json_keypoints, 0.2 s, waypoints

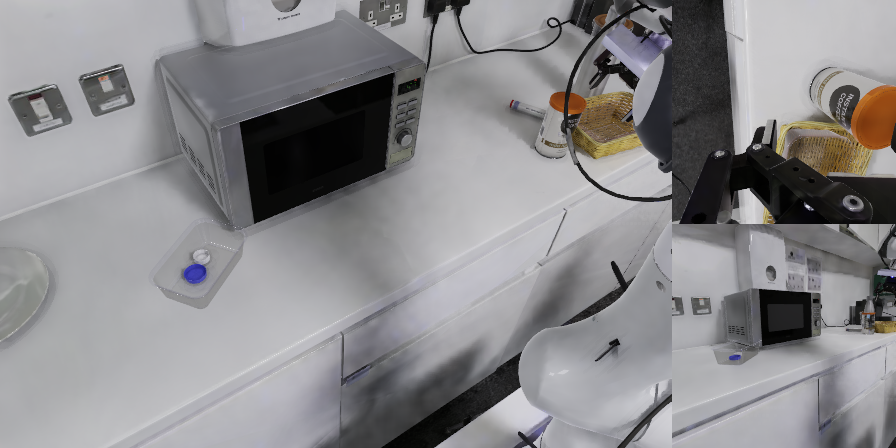R 413 -489 183, 31 0 -95, 95 3 31, 88. Camera -54 444 741, 59 -38 -71, -53 -85 0
{"arm": {"points": [375.7, -489.2, 297.3, 361.6, -490.7, 166.5, 464.1, -487.9, 199.8]}}

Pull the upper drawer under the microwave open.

{"arm": {"points": [260.2, -422.0, 238.9, 276.6, -422.1, 108.4, 368.6, -421.2, 164.4]}}
